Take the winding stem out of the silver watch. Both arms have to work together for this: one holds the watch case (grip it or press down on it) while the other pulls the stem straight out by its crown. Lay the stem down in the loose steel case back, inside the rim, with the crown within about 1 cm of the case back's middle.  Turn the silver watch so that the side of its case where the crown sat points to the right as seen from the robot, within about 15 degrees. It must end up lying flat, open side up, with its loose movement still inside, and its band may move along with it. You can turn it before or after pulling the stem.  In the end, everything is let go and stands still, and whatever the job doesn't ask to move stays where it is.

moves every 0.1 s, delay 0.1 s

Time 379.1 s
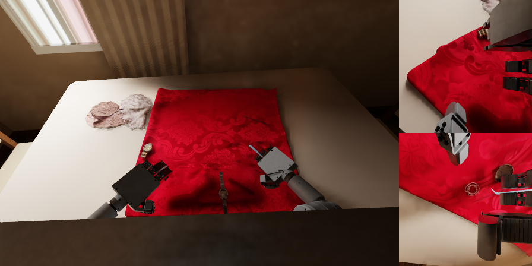C551 R577672329543590501495503400071e583625212 L457658307493600503522499598085e435613195 E500550

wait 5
R500499500
R500498500
R500497500
R500497500
R501498500
R502499501
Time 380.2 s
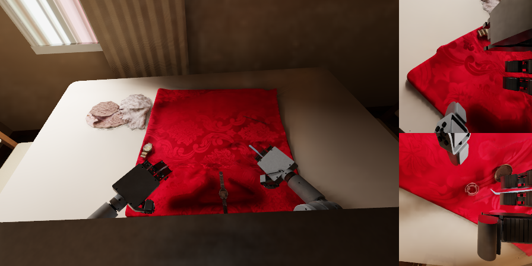C551 R577671329543590500495503400071e583625212 L457658307493600503522499598085e435613195 E500550

R503499501
R502500501
R502500501
R502500501
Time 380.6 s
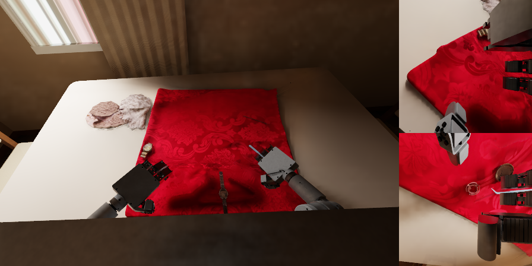C551 R578671329542591500495502400071e583625212 L457658307493600503522499598085e435613195 E500550

R502500501
R502500501
R502500501
R502500501
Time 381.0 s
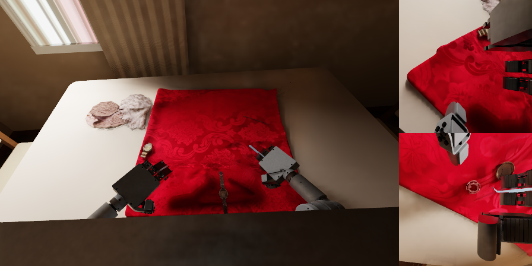C551 R579671329542591500495502400071e584625212 L457658307493600503522499598085e435613195 E500550

R502500501
hold
hold
hold
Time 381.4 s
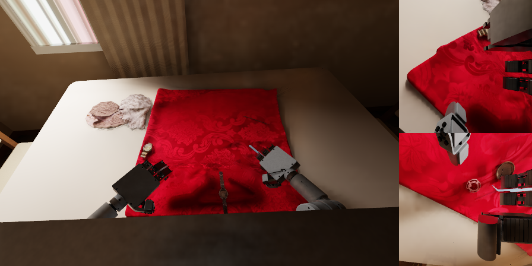C551 R579671330542591500495502400071e585626213 L457658307493600503522499598085e435613195 E500550

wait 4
R500500501
R500498501
R500498500
R500498500
hold
hold
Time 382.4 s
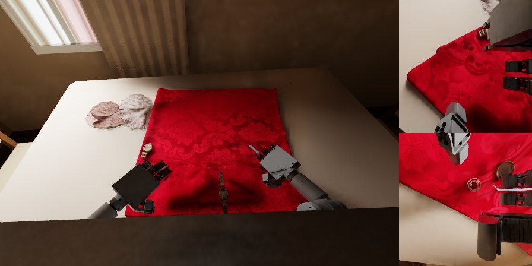C551 R579671330543591500495502400072e585626213 L457658307493600503522499598085e435613195 E500550

R501500501
R502501501
R502500501
R502500501
R502500502
R501500502
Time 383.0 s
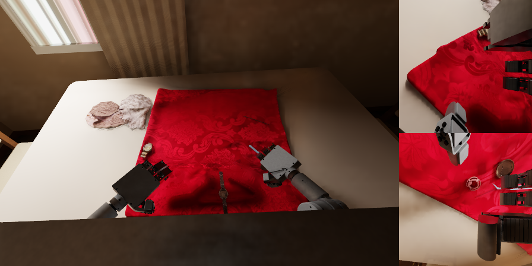C551 R580671330542591500495502400072e585626213 L457658307493600503522499598085e435613195 E500550

hold
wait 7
R501501499
R501501498
R501501498
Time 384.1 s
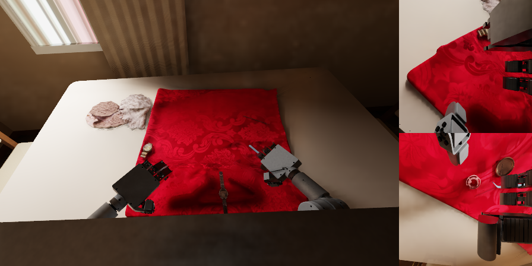C551 R580670331543591500495502400072e586626214 L457658307493600503522499598085e435613195 E500550

R500502498
R500502498
R500501498
R500501499
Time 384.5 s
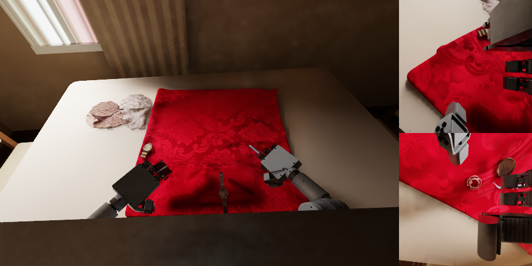C551 R580671330542591500495502400072e586626213 L457658307493600503522499598085e435613195 E500550

R500502499
hold
hold
hold
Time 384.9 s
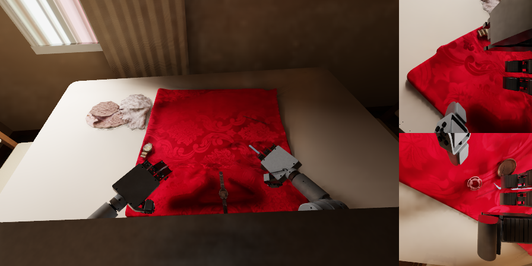C551 R580671330542591500495502400072e586626213 L457658307493600503522499598085e435613195 E500550

hold
hold
hold
hold
hold
R500501501
hold
R500501500
R501501500
R500501500
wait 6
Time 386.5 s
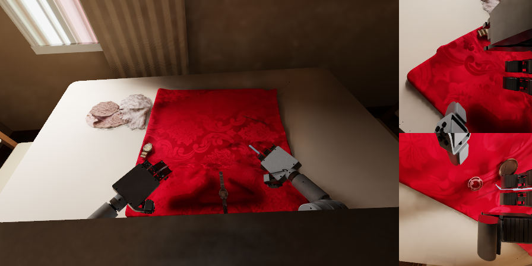C551 R580672330543591500495502400072e586626213 L457658307493600503522499598085e435613195 E500550

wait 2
R499500499
R498500499
R498501499
R498501499
R498500499
hold
